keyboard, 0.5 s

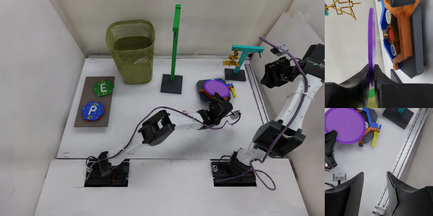R 459 634 514, -25 68 69, 90 -10 42, 39. L 298 829 558, 44 28 85, -14 96 -25, 5. Camera 943, 0 87 50, 100 0 0

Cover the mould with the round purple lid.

L> a3 f24 s3 x5
